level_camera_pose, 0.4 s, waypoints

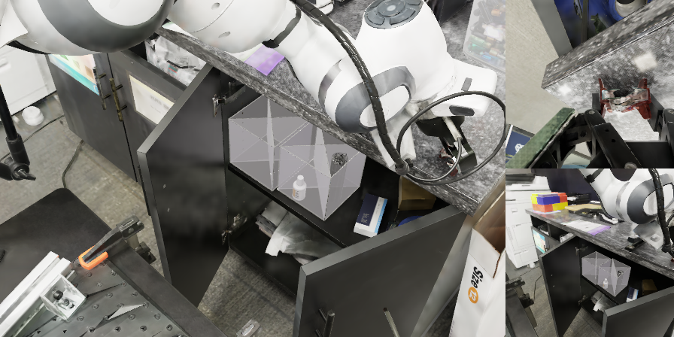R 340 649 628, 49 86 11, -22 0 98, 48. Camera 1052, 0 73 68, 100 0 0
R585662407549586511478500598048

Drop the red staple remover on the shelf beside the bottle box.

R585662407549587511478500598000
